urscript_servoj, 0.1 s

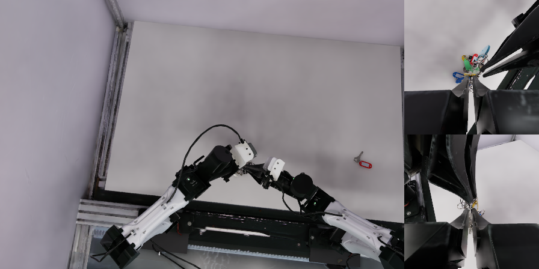R joints 56 73 34 30 -11 -1, 197 47 204, 37 92 -13, 93 -38 -1, 1. L joints -42 60 53 -32 11 6, 209 82 208, 44 -67 -60, -81 -58 5, 3. Camera 11 173 1369, 23 3 -97, 11 -99 0
servoj([0.9814, 1.2690, 0.6009, 0.5280, -0.1898, -0.0133]) # right
rq_move(251) # right
servoj([-0.7335, 1.0471, 0.9248, -0.5519, 0.1977, 0.0984]) # left
rq_move(245) # left

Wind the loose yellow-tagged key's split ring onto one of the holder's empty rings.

rq_move(255) # right
servoj([-0.6910, 1.0351, 0.9250, -0.5702, 0.2721, 0.1751]) # left
rq_move(255) # left
